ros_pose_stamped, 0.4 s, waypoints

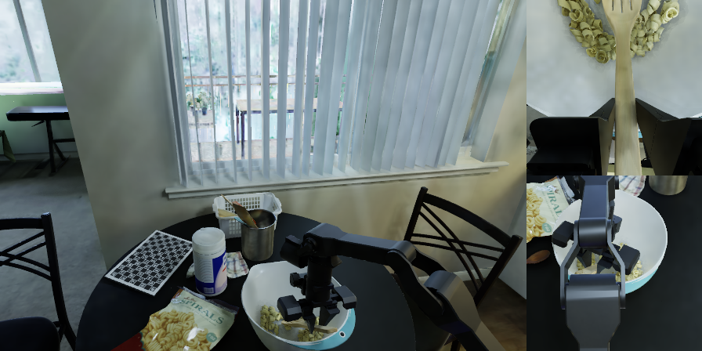R 397 229 156, -15 5 -99, 2 -100 -6, 18. Camera -98 517 818, 87 -26 -41, -28 -96 2
pose: {position: {x: 0.3969, y: 0.2286, z: 0.1561}, orientation: {x: -0.997, y: -0.010, z: 0.077, w: 0.027}}
gripper: {position: 0.0184}

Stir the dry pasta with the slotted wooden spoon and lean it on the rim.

pose: {position: {x: 0.3993, y: 0.2160, z: 0.1563}, orientation: {x: -0.992, y: -0.104, z: 0.075, w: 0.008}}
gripper: {position: 0.0000}
